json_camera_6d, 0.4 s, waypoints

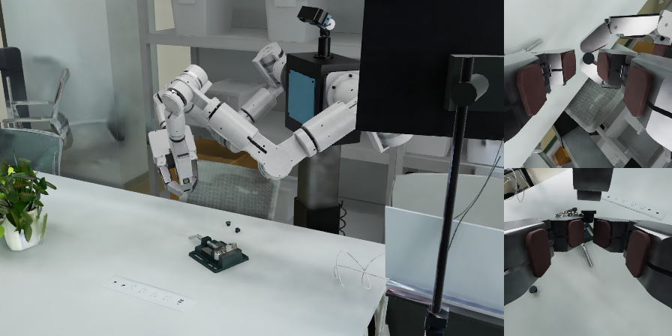R -228 82 1864, 28 77 -57, -96 22 -18, 17. L -230 49 1830, -4 51 86, -28 -83 48, 39. Camera 885, 0 -94 -34
{"right": {"position": [-0.228, 0.082, 1.864], "rotation": [0.013, -0.598, -0.802, -0.960, 0.217, -0.178], "gripper": 0.017}, "left": {"position": [-0.230, 0.049, 1.830], "rotation": [-0.959, 0.219, -0.177, -0.279, -0.832, 0.480], "gripper": 0.039}}

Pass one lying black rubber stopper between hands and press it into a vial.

{"right": {"position": [-0.228, 0.082, 1.864], "rotation": [0.013, -0.598, -0.802, -0.960, 0.217, -0.178], "gripper": 0.017}, "left": {"position": [-0.230, 0.048, 1.831], "rotation": [-0.959, 0.215, -0.182, -0.279, -0.823, 0.495], "gripper": 0.038}}
